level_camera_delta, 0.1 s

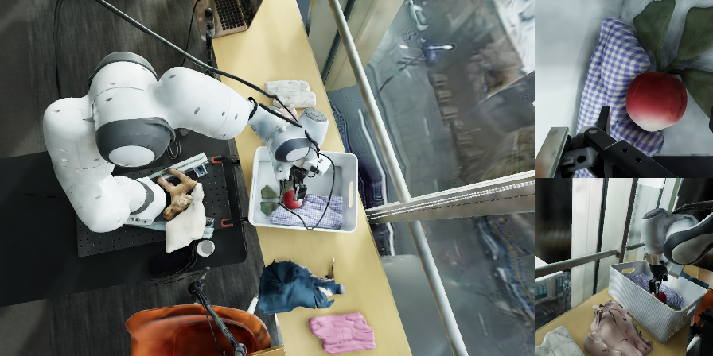R 93 953 152, -11 88 -46, -18 44 88, 89. Camera 1075, 0 98 20, 100 0 0

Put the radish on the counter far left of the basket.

R512548486496502497501
